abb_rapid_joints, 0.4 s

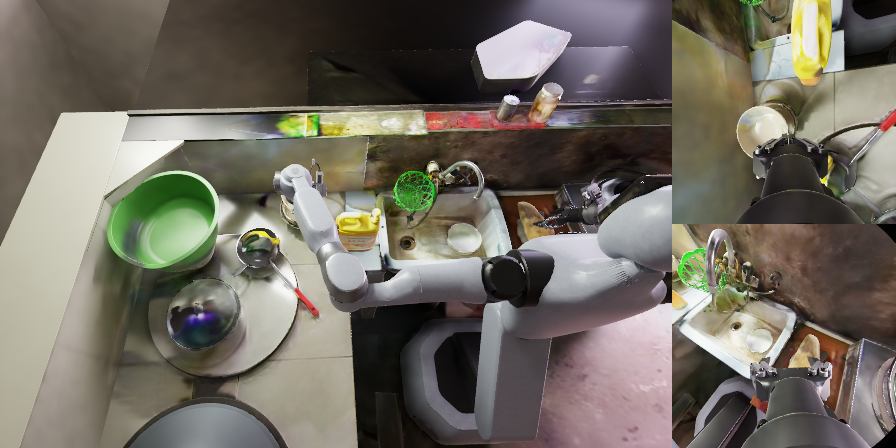R joints 18 10 -70 138 107 -39 35, 358 -171 306, 43 26 -86, 50 -86 0, 89. L joints 134 -3 -97 -70 5 -24 65, 403 702 326, 27 4 -96, -96 5 -27, 3. Camera -320 594 1486, 50 -1 -87, -3 -100 0
T_ROB_R: MoveAbsJ [18.3,10.3,-69.8,138.0,107.4,-38.7,35.2], vmax, fine, tool0;
T_ROB_R: g_MoveTo 88.6;
T_ROB_L: MoveAbsJ [133.8,-2.7,-97.3,-70.0,5.2,-23.8,64.8], vmax, fine, tool0;
T_ROB_L: g_MoveTo 3.0;

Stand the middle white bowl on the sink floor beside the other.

T_ROB_R: g_MoveTo 89.5;
T_ROB_L: MoveAbsJ [132.5,-11.6,-99.8,-79.5,7.9,-21.3,67.0], vmax, fine, tool0;
T_ROB_L: g_MoveTo 0.0;
